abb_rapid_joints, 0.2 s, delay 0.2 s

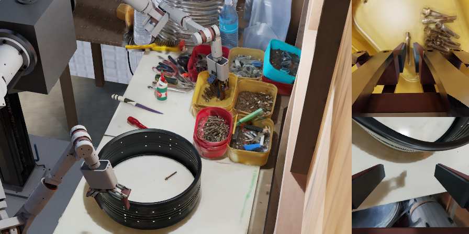R joints 131 -50 -102 -118 55 125 -55, 389 -400 144, 26 1 -97, 97 -1 26, 78. L joints -130 -72 141 -90 -35 101 75, 593 301 54, 11 5 -99, -83 56 -6, 13. Camera 833 -1424 1559, -17 71 -68, 97 24 0
T_ROB_R: MoveAbsJ [130.6,-49.8,-102.4,-117.9,55.1,125.4,-55.5], vmax, fine, tool0;
T_ROB_R: g_MoveTo 77.7;
T_ROB_L: MoveAbsJ [-130.1,-72.4,141.4,-90.0,-34.7,101.2,75.1], vmax, fine, tool0;
T_ROB_L: g_MoveTo 12.6;

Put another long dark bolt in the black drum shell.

T_ROB_L: MoveAbsJ [-130.7,-72.5,141.2,-90.3,-35.1,102.0,75.0], vmax, fine, tool0;
T_ROB_L: g_MoveTo 1.9;
